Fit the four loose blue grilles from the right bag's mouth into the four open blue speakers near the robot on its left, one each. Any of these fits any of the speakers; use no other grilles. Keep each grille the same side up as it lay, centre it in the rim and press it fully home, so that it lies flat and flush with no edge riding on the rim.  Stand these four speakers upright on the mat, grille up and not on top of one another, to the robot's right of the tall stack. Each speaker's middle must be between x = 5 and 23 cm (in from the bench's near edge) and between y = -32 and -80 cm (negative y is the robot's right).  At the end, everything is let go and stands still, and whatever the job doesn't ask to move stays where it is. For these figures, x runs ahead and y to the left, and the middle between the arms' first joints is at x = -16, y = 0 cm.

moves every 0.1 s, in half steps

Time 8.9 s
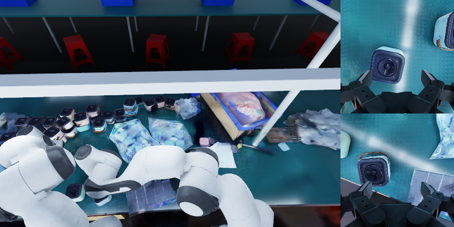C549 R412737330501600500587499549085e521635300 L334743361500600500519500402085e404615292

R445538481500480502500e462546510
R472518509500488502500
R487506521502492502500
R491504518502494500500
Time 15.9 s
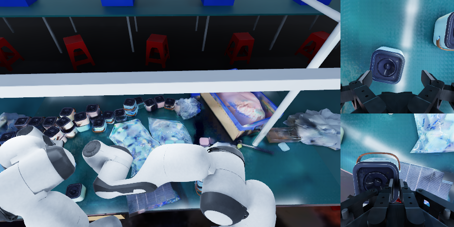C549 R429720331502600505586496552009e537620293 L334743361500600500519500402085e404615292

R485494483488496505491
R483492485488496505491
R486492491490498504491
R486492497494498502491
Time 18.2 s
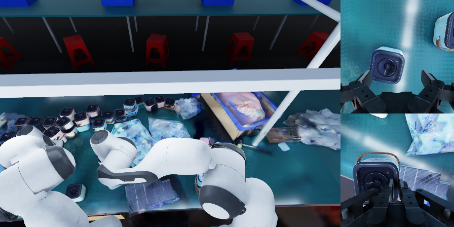C549 R435721344502600500590498544009e538621297 L334743361500600500519500402085e404615292

R652514671506536498491e555480515
R697510681506542498491e570472509
R749506685508552498491e586466500
R700500627508540500491e571466487
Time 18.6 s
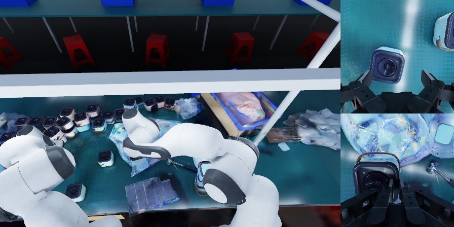C549 R464724377506600500597494522009e546620303 L334743361500600500519500402085e404615292

R767500642508550500491e587462482
R688496581506536502491e563468473
R763498592508550500491e579464470
R847502592508566500491e592462462
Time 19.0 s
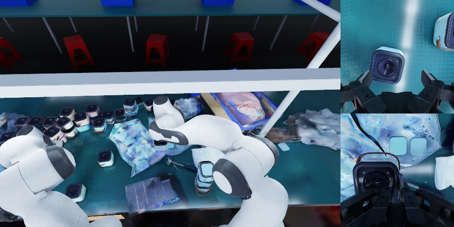C549 R494725395508600500600492502009e555618305 L334743361500600500519500402085e404615292

R783500561506554500491e576466462
R852502540506564500491e588466452
R732498503506544502491e558472453
R789500475508556502491e567470439
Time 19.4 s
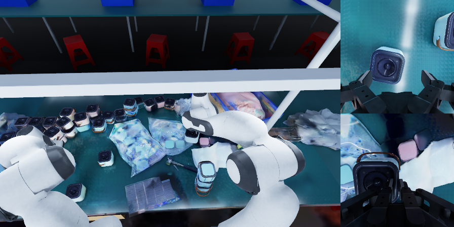C549 R545727408510599498595490471009e567615304 L334743361500600500519500402085e404615292

R847504434508570504491e573468425
R775500433508556504491e555472429
R817502389508568504491e556470417
R698498407508546502491e531476431
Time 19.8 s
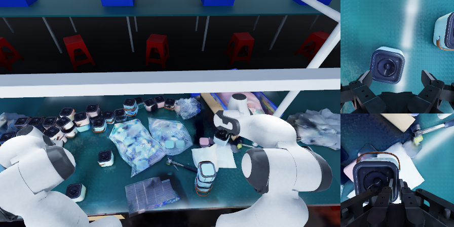C549 R598729400509599495579490440009e578612298 L334743361500600500519500402085e404615292

R724502364508556504491e530476419
R746506316510568504491e528476407
R687504345510554504491e518480417
R697506305510560504491e514480407
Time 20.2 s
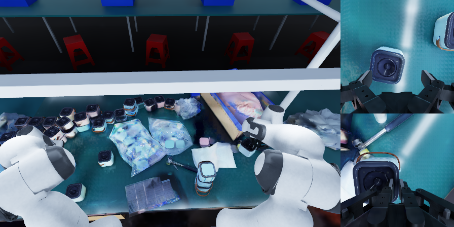C549 R635731379506600493558491419009e585610290 L334743361500600500519500402085e404615292

R674508280512564503491e505480402
R608506333512548503491e496484418
R598508315512550503491e490486414
R577510310514550503491e482486415
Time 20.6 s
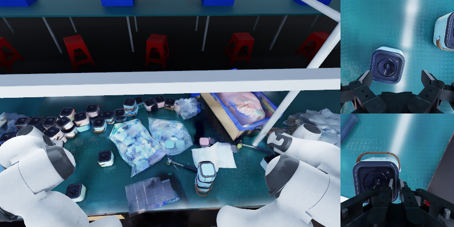C549 R659733351502600493533493406009e587609282 L334743361500600500519500402085e404615292

R567512305514552503491e478488415
R551512313514550501491e472490419
R527508347514540501491e469492429
R501502402514526499491e467492443
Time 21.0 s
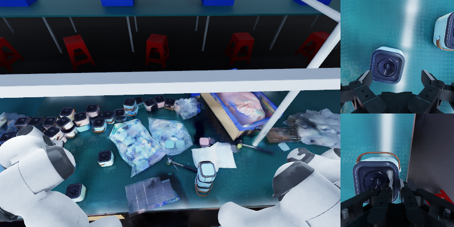C549 R671735323499600495509495401009e587608274 L334743361500600500519500402085e404615292

R484498455512514497491e470494457
R477496489510506498491
R476496503510502498491
R476496505510502498491
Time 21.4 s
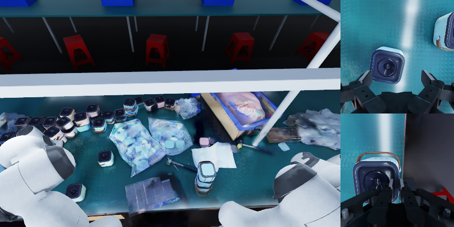C549 R671735319498600496505496400009e586608272 L334743361500600500519500402085e404615292

R478496503508502498491
R478496501508502496491
R480496499508502498491
R482496499
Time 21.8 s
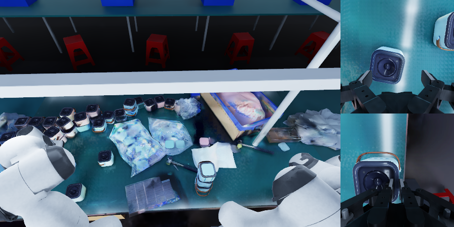C549 R670735320499600498505499400009e585607271 L334743361500600500519500402085e404615292

R488496499
R496498498
hold
R506502500
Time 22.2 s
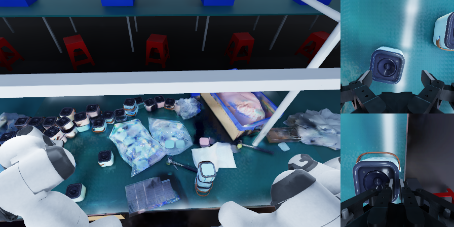C549 R668734320500600501504501400009e583607268 L334743361500600500519500402085e404615292

R506504502
R506504502
R506504502
R506504502
R506504502
R506504502
R506504502
R516526507
R527548511
R527572511
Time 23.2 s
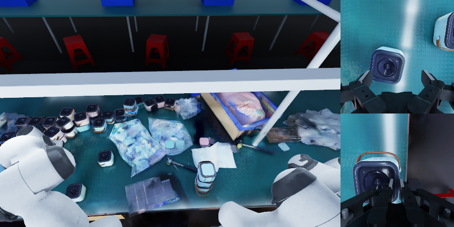C549 R669737321500600502503502400009e585607271 L334743361500600500519500402085e404615292

R524584509
R520582505494496502491
R516564501494494500491
R514550501496494500491
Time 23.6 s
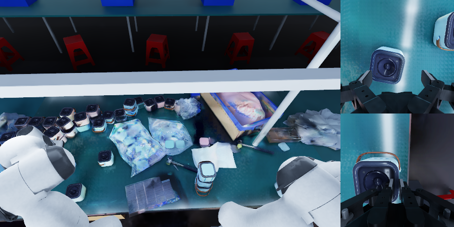C549 R671748321500600500502500400009e592609279 L334743361500600500519500402085e404615292

R510536502
R508530502
R506526502
R504524502
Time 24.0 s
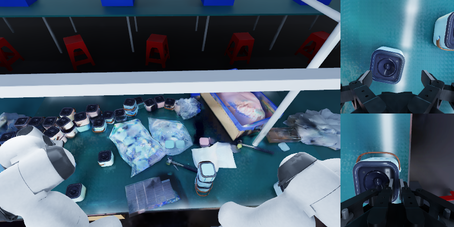C549 R671752321500600500503500400009e596611282 L334743361500600500519500402085e404615292

R504524504
R502520504
R502520504
R502522504
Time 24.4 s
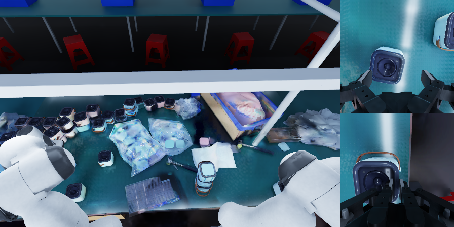C549 R672754321500600500502500400009e597611284 L334743361500600500519500402085e404615292

R502516504
R502512504
R502508506
R502506506
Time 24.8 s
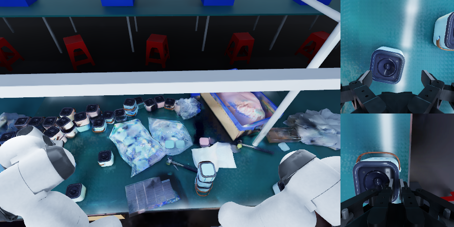C549 R672756321500600500503500400009e598612285 L334743361500600500519500402085e404615292

R502506506
R502506504
R502504502
hold
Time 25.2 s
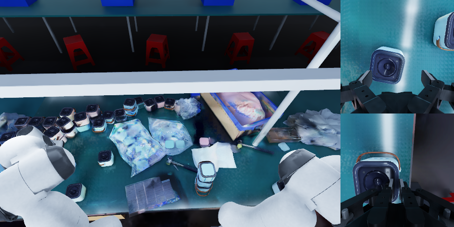C549 R672757322500600500505500400009e598612286 L334743361500600500519500402085e404615292

hold
hold
hold
hold
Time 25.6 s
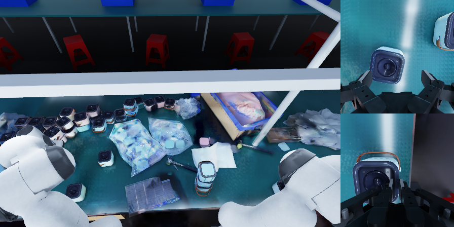C549 R672757322500600499505499400009e599612286 L334743361500600500519500402085e404615292

hold
hold
hold
hold
R498498500500500500540
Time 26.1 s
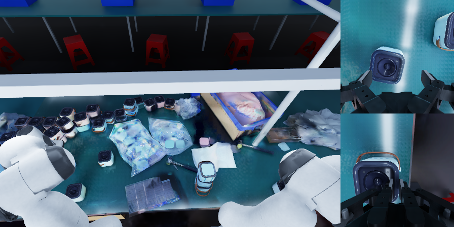C549 R672757321500600499505499400009e599612286 L334743361500600500519500402085e404615292

R498496500500500500540
R498492500500500500540
R498488500500500500540
R490474494500500500540
